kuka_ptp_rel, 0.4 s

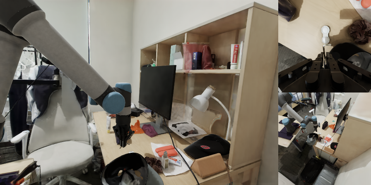R joints -185 -72 118 -136 -90 -26, 516 92 102, 0 0 -100, 37 -93 0, 8. Camera 223 -483 451, 55 83 -14, 84 -55 3

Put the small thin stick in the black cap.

PTP_REL {A1 -8.07, A2 -4.88, A3 3.38, A4 1.20, A5 0.17, A6 -11.32}
GRIP(0.2)
